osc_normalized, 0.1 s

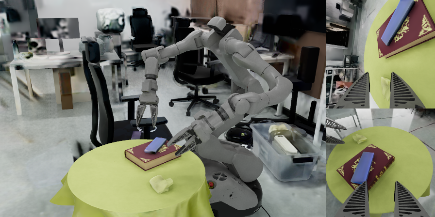R 548 254 116, 29 54 -79, 86 -51 -4, 73. L 510 552 115, 82 -12 -56, -57 -8 -82, 58. Camera 970 1691 748, -32 -88 -34, -94 34 0

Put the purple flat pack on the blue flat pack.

[0.006, -0.164, -0.002, 0.009, 0.006, 0.025, -0.25, 0.000, 0.000, 0.000, 0.000, 0.000, 0.000, 0.01]
